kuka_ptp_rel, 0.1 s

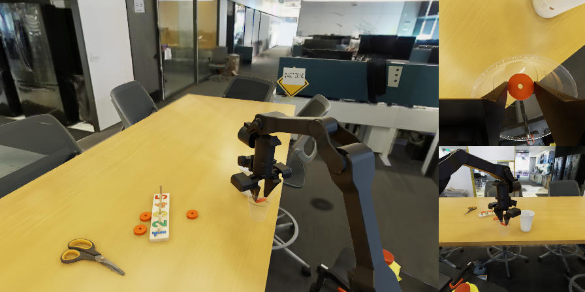R joints -20 118 102 -74 0 1, 371 -136 80, 0 -1 -100, -35 -94 1, 33. Camera 35 457 559, 59 -69 -42, -75 -66 3

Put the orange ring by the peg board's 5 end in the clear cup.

PTP_REL {A1 0.05, A2 0.02, A3 -0.03, A4 0.04, A5 0.00, A6 0.05}
GRIP(26.6)
